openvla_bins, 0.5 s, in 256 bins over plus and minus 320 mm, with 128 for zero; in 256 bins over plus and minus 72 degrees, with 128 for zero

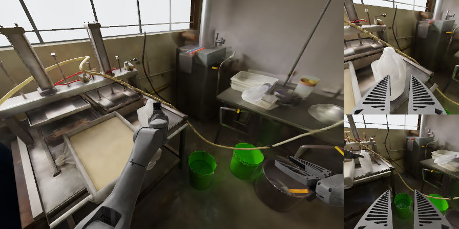R 420 176 510, -23 -17 96, 97 -16 21, 58. L -85 1 840, -11 -18 98, 99 -7 10, 49. Base. Camera 712, 0 -81 -59

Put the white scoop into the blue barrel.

128 128 128 128 128 128 128 128 127 133 128 128 128 107 128 128 128
